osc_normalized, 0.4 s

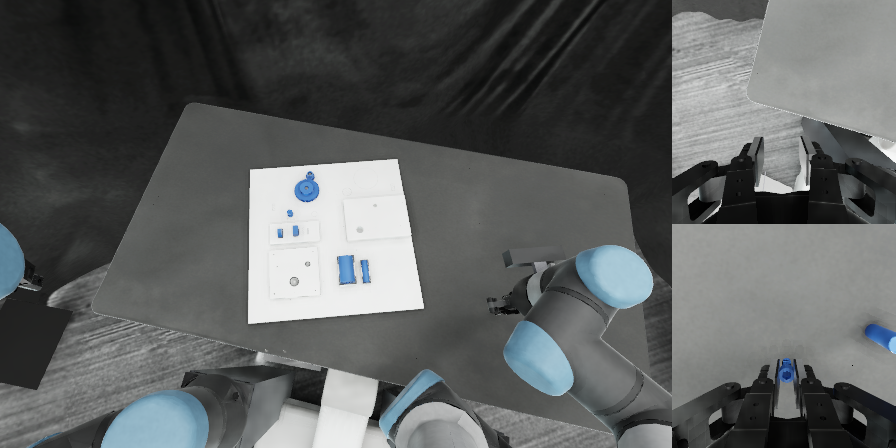R 297 -288 70, 0 1 -100, 26 -97 -1, 11. L 164 506 268, 0 0 -100, 26 -96 0, 29. Camera 143 26 758, 37 7 -93, 18 -98 0

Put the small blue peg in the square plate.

[0.005, 0.106, 0.269, 0.000, 0.000, 0.000, 1.00, 0.000, 0.000, 0.000, 0.000, 0.000, 0.000, 0.32]
